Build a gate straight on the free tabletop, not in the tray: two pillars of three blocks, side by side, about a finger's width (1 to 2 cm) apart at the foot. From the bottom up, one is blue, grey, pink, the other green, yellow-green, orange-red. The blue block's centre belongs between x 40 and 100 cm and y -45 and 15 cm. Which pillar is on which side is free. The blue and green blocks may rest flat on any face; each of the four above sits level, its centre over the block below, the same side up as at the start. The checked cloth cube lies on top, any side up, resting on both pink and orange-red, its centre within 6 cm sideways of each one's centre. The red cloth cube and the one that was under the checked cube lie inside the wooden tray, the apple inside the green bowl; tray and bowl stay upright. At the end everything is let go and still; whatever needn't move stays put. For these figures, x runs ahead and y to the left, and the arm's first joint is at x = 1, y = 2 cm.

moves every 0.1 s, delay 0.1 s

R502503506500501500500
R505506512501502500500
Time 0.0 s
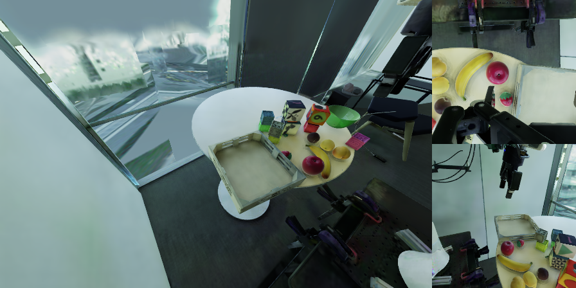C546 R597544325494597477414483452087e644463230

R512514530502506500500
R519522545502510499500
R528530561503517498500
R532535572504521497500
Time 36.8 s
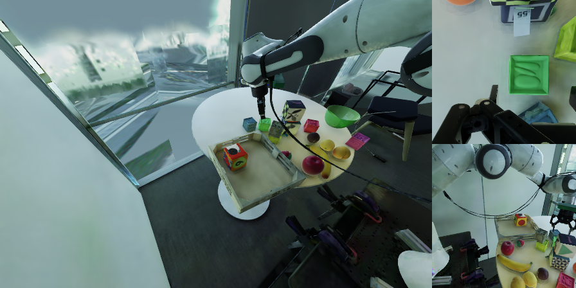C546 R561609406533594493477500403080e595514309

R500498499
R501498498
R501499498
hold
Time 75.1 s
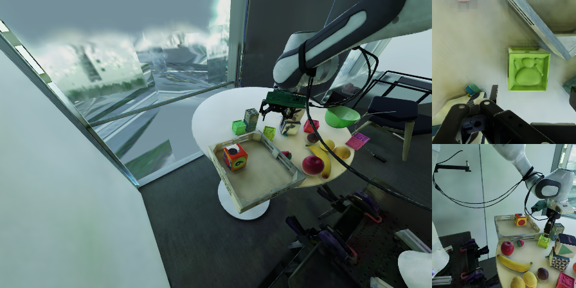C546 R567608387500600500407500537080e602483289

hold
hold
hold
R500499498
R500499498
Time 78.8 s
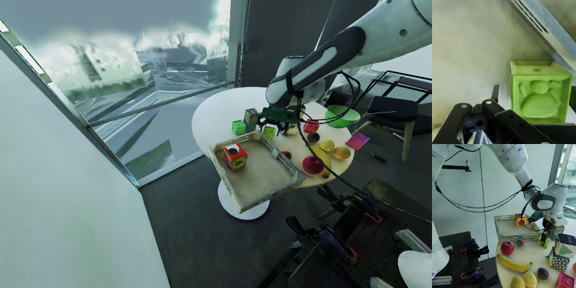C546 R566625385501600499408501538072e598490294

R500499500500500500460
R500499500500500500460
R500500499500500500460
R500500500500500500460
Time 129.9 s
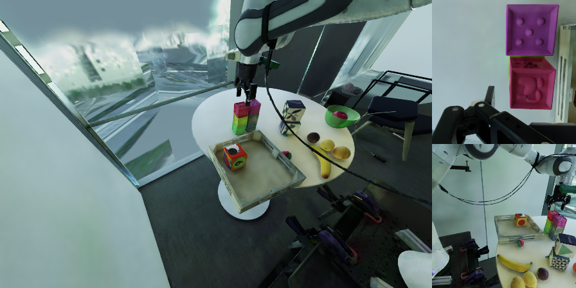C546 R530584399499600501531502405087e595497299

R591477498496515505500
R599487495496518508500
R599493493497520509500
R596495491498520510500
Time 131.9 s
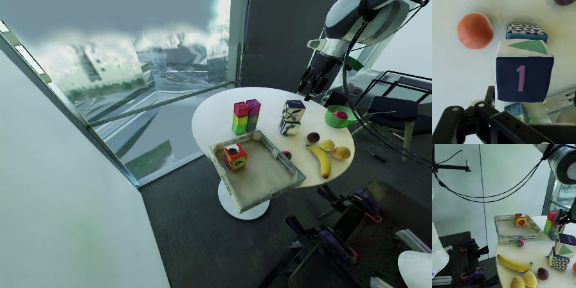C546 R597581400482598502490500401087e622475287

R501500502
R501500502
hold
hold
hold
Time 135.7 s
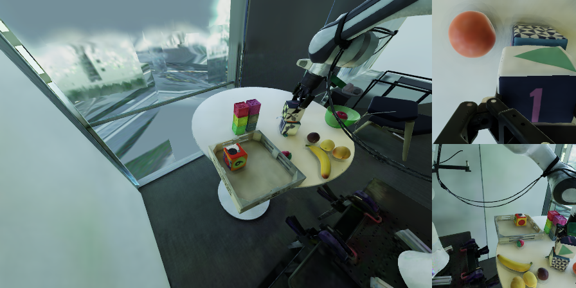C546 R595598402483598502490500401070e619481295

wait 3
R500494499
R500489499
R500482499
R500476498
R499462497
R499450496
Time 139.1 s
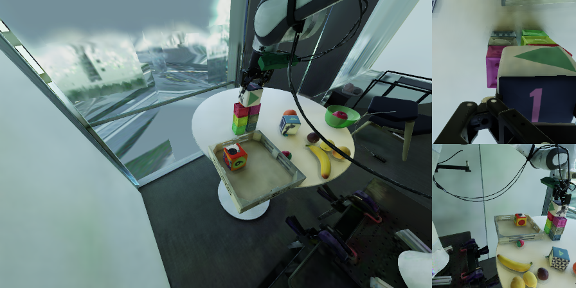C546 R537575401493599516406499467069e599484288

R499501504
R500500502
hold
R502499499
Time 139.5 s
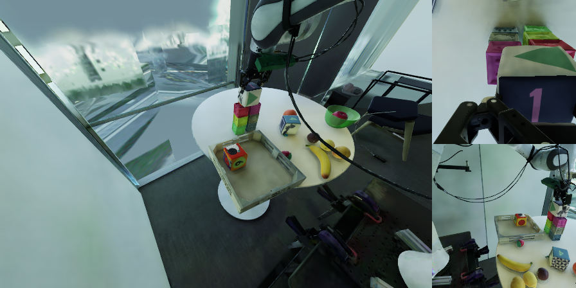C546 R536576403495598517405501468069e597485289

R502499498
R502499497
R501500497
R501500497
R501499497
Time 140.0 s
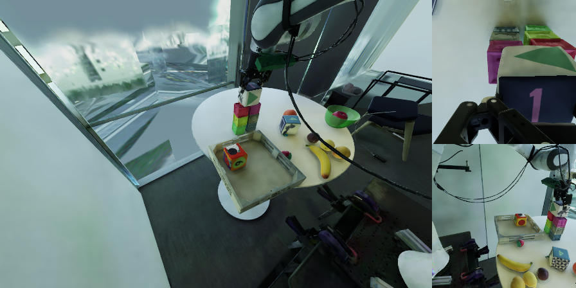C546 R537576403495598517405501468069e597485289

R501499498
R500499498
R500499498
R500499499499500500518
R500499499499500500518
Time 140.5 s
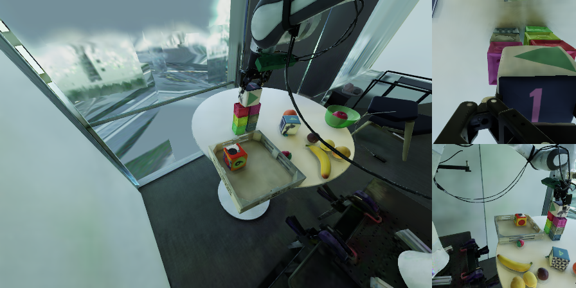C546 R537576403495598517405501468069e597485289

R500499499500500501518
R500499500500500501512
hold
hold
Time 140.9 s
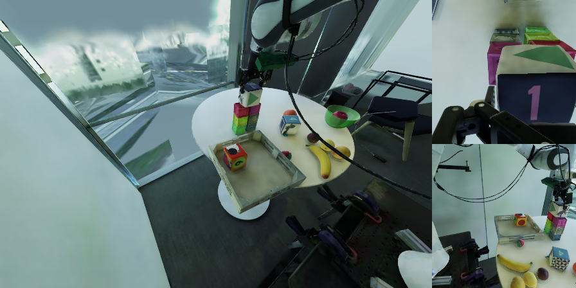C546 R537575403495599516405501468087e597485289

hold
hold
hold
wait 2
R499501499
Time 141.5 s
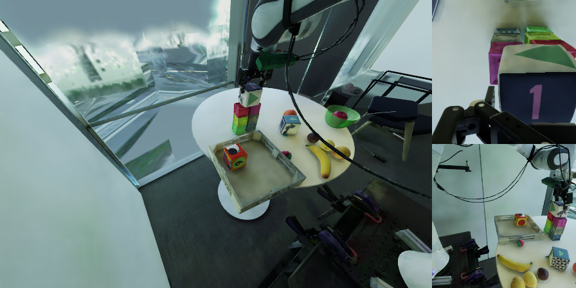C546 R537575403495599516405501468087e598485289

R499495498
R499490499
R499483499
R500479499
R501477498
R502475498
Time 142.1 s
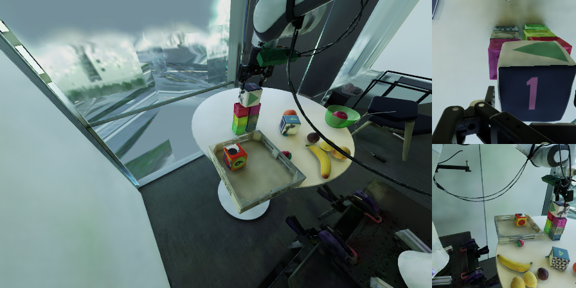C546 R537571403494598517405500468087e599484288

R511474499
R521473499498502499500
R546480499497505498500
R567488497496508497500
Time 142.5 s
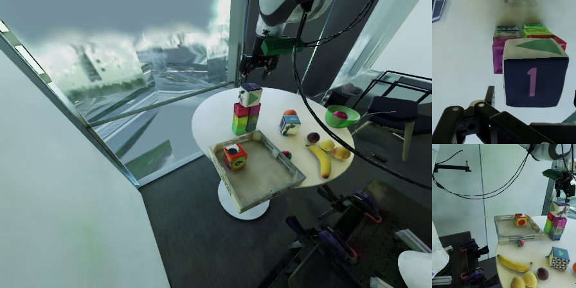C546 R540563402494598517405499469087e601481286

R585501495495511497500
R595511491494513497500
R597518487493514498500
R595521485493515498500
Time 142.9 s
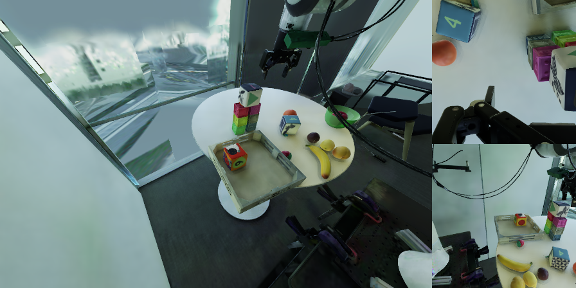C546 R563563403497599513402500482087e608477284

R586530486493515499500
R577538487494515500500
R556554490495514501500
R539567493496513501500
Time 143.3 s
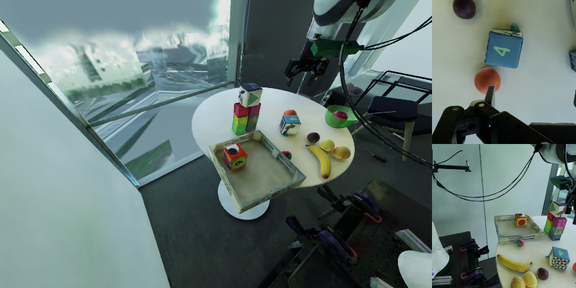C546 R590571400500600505400501497087e614474283

R519575496496512500500
R507580501497511500500
R501566505498509499500
R499551507499507499500
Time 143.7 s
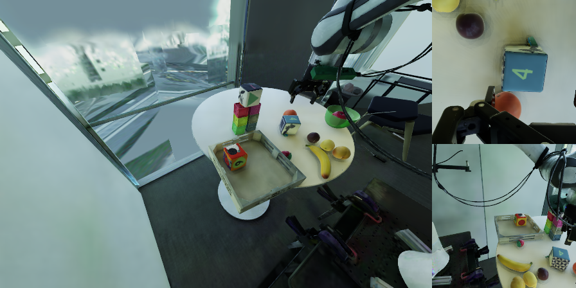C546 R598592396499600500400499508087e614477287

R499529508500505499500
R499512508501503500500
R499502509502503500500
R499499509
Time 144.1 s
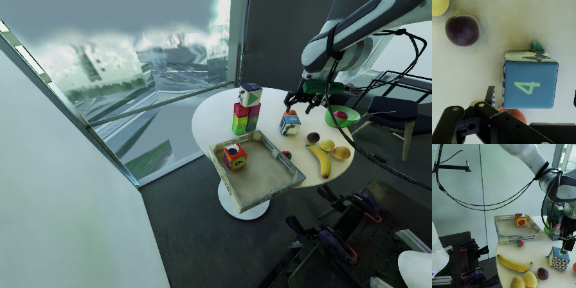C546 R598602396500600498401500511087e611481291

R499499508
R500499507
R500500506
R500500505
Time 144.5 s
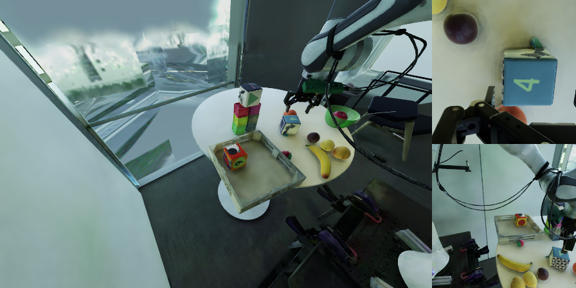C546 R598602397500600500401500512087e611481291

R500501504
R500502503
R500502502
R501503501
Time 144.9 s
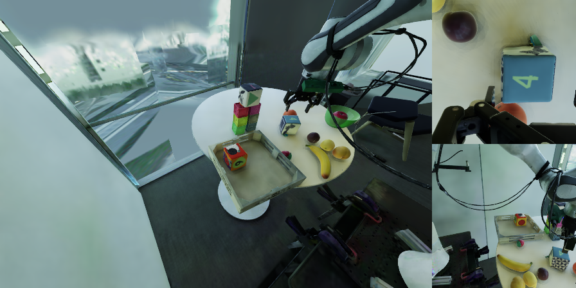C546 R597601398500600500401500513087e611481291

R501502501
hold
hold
hold
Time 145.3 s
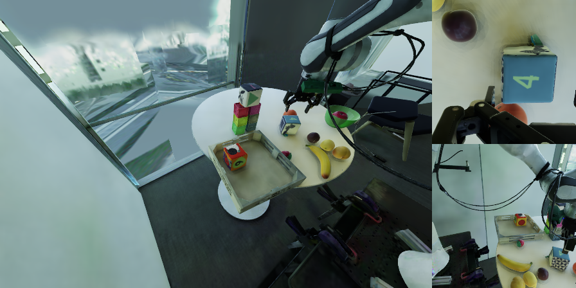C546 R597602398500600500401500513087e611482292

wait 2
R500508499
R499516499499499500500
R499527499
R499536500500498500500
R498537500
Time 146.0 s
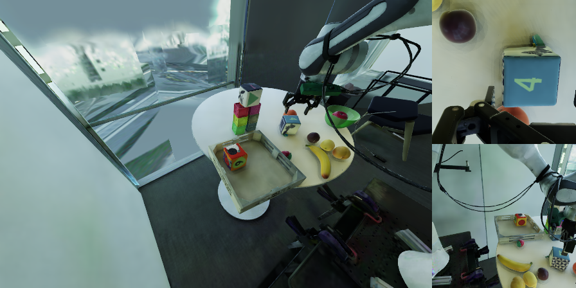C546 R598606398500600500401500514087e610483294

R498535499500497500500
R499529498500497500500
R499523499500497501500
R498514499500497501500
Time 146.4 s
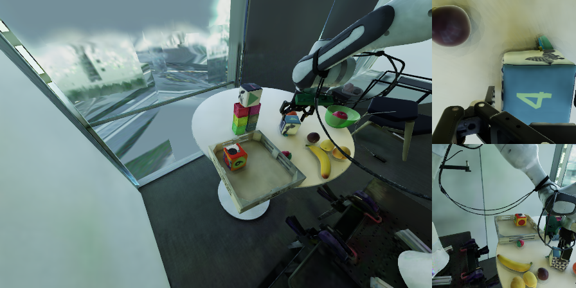C546 R598616399502600500401502514087e608487297

R498507499500497502500
R498502500500497502500
R497499500500497502500
R498499500500497501500
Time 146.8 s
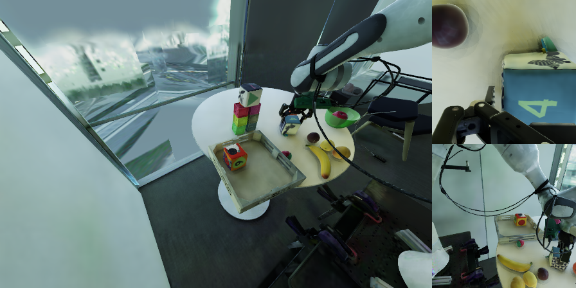C546 R598619399501600500401501514087e608489299

R497499499500497501500
R498499499
R499499499
hold
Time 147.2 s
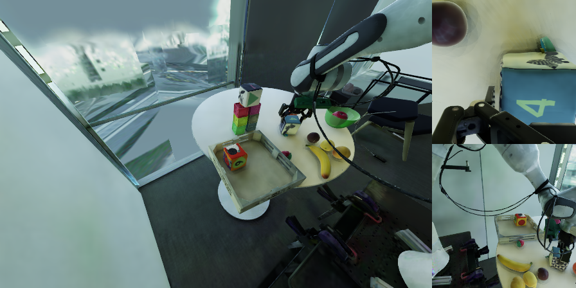C546 R597619399501600500401501512087e608489299

hold
hold
hold
hold
R500499499500500500460
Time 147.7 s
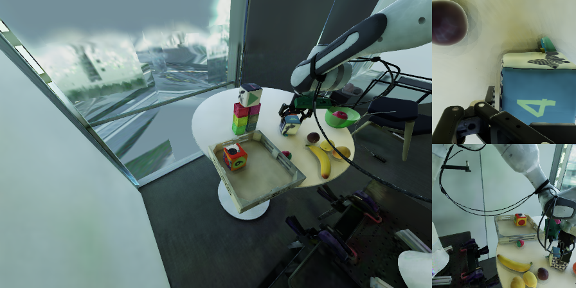C546 R597619399500600500401501512087e608489299

R500499499500500500460
R500499499500500500460
R500499498500500500460
R500500498500500500460
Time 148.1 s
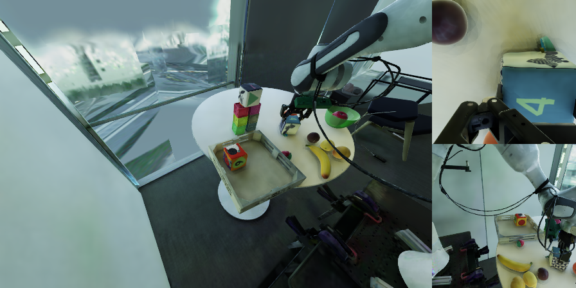C546 R597619399500600500401500511069e608489299

R500501498500500500460
R500501498500500500460
R500501498
R500501498
R501501498
R501500498
R501496498
R501491498
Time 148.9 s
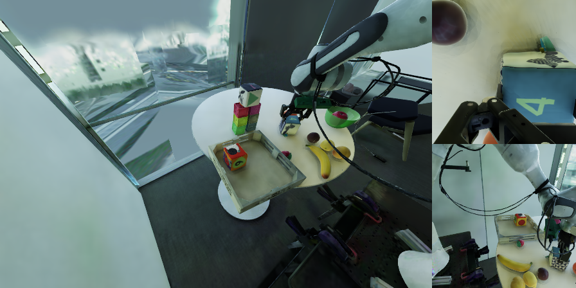C546 R597619399500600500401500511069e608488299

R500482499
R500475499
R494465492499503500490
R488458484498505499490
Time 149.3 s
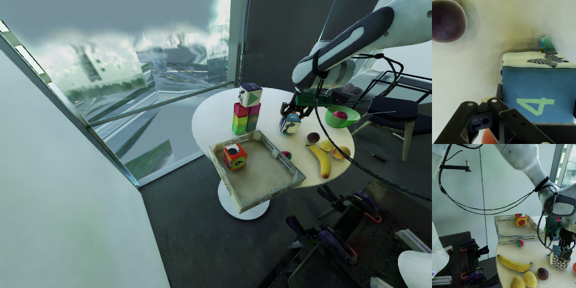C546 R596615399499600501401499512068e609486297

R472453469498514498490
R458451456498523497490
R446453445498532497490
R442456438498537497490
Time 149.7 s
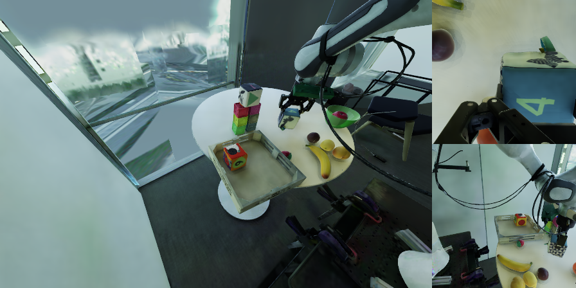C546 R587603393498600501403497525068e609480289

R443458437499542497490
R447459438499545497490
R449460439499546497490
R449460441498545497490
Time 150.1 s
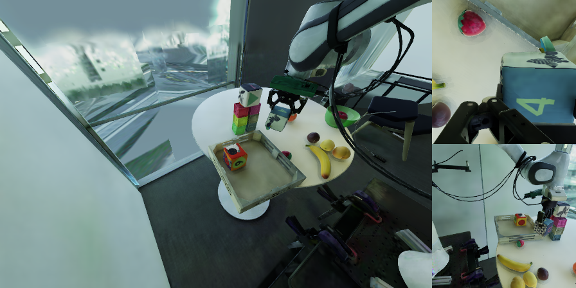C546 R565591376498600501421498561068e608472276

R451471444499540497490
R453481448499536497490
R465510459499527497490
R475535470499520497490
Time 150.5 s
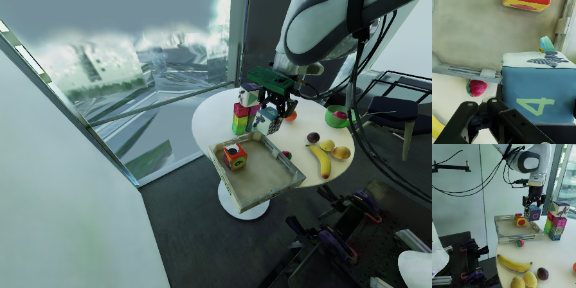C546 R547583359497600500449499586068e609469267

R490557486500513497490
R497570498501509497490
R500573504501506498490
R499571506500505498490
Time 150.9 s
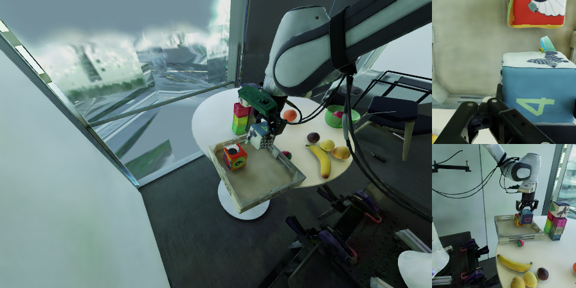C546 R543597352499600499458500591068e605471268

R497555507500503499490
R496540508
R495525509
R495516509
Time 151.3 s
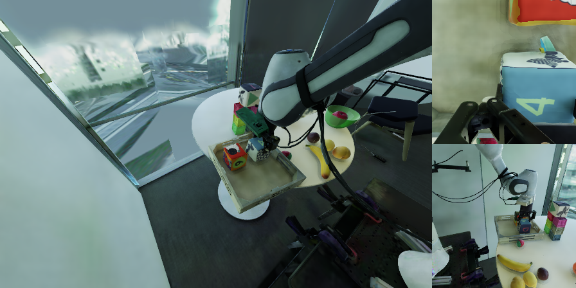C546 R544613351500600499461501592068e597476273

R495508509
R495504508
R495503508
R494502508
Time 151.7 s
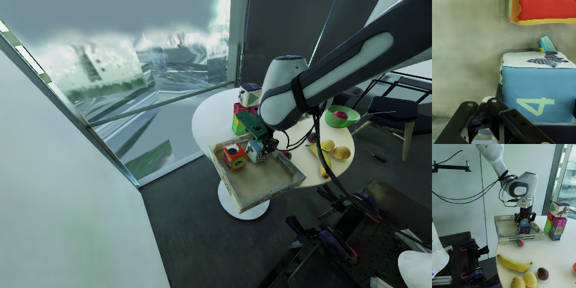C546 R544616351500600500461500592068e595477274

R494502508
R495502508
R495503508
R496503506
R498503503
R499502501
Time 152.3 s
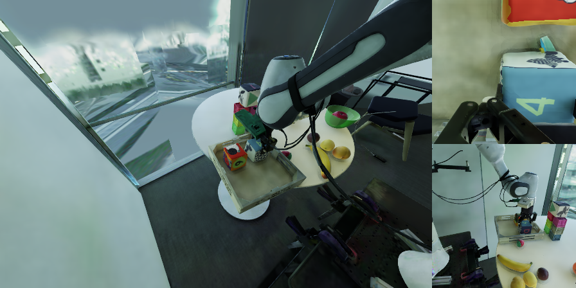C546 R543616353499600500461500592068e595478275

hold
R500498498
R501498498
R501498498
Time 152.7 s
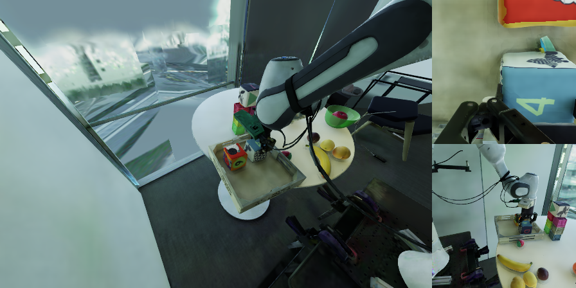C546 R543617354500600500461500592068e594479275

R501498498
R501498498
R501498498
R501498499
R501498499
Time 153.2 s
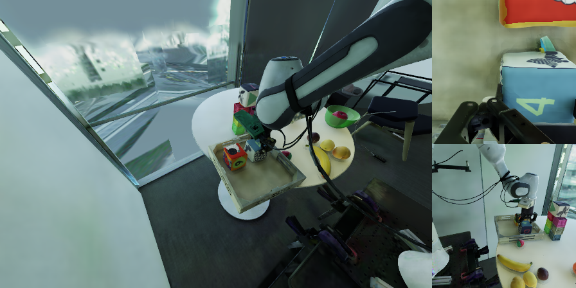C546 R543617354500600500461500592068e594479275

R501498499500500500519
R501498499500500500519
R501498499500500500519
R501498499500500500513
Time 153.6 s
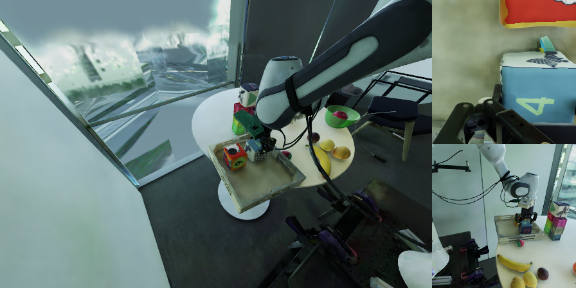C546 R543617354500600500461500592079e594479275

hold
hold
R502501499
R502501499
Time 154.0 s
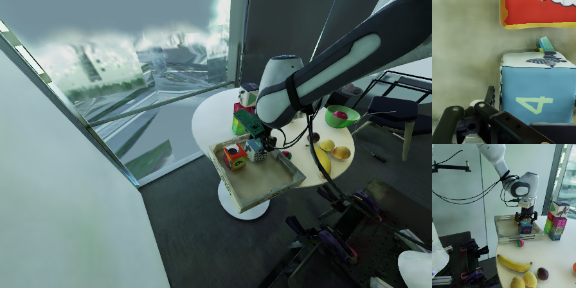C546 R542616353500600499461500592087e594479275

R502501499
R502501499
R502501500
hold
R501495500
R500489500
R500481500
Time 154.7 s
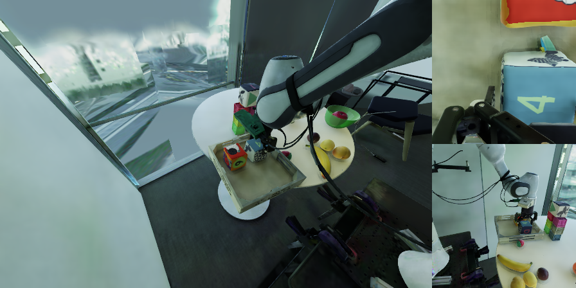C546 R543616353500600499461501592087e595478275

R501475500
R501468500
R501465500
R501453499
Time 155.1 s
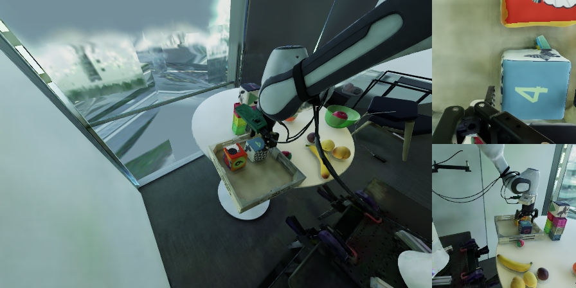C546 R543610354499600499461501592087e598476273

R501442498
R503430493
R505423489
R509426482502502499500
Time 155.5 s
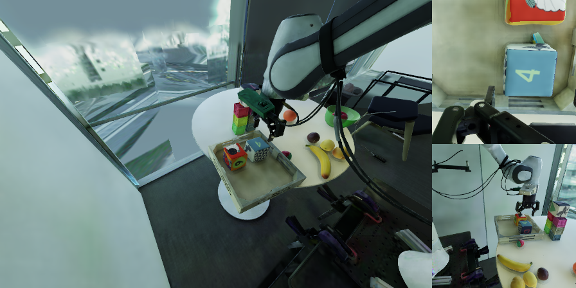C546 R544594353499600498460501592087e605471268

R513431478502502499500
R513450479502502499500
R512467481501502498500
R508485487501503498500
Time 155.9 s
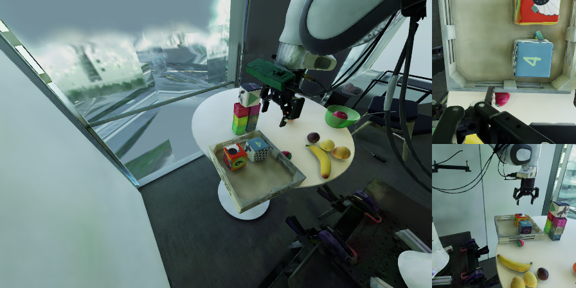C546 R547574348498600499459500591087e617465260

R504496493501503498500
R501502497501502498500
R499503500502502498500
R498502501502502498500
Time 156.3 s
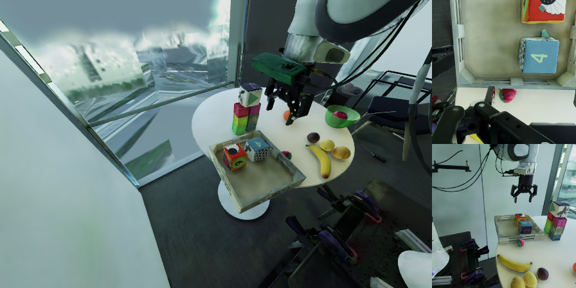C546 R549571345499600498460501592087e621464257

R497500501502502498500
R497500502
R498500502
R499500503
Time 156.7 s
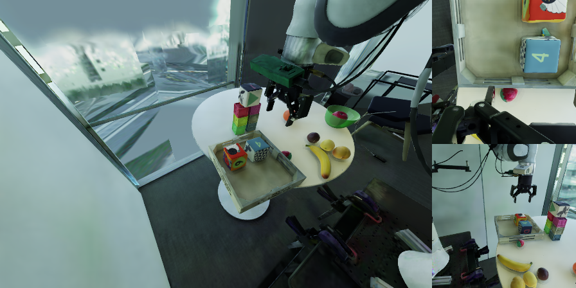C546 R549571344500600499461501592087e621464257

R499500504
R499500503
R498500503
R498500502
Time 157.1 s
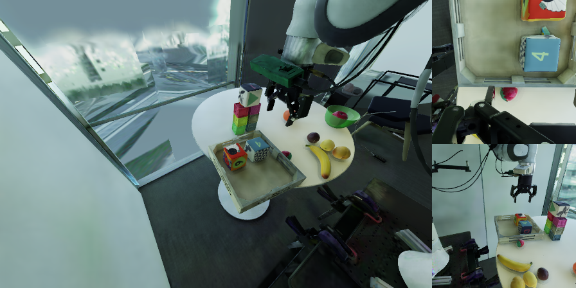C546 R549571345500600499462501592087e621464257

R498500502
R498500502
R498500502
R498500501
R499501501
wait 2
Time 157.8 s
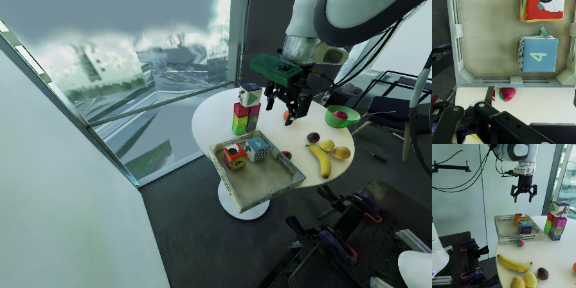C546 R548571345500600500462500592087e620464257

hold
hold
hold
hold
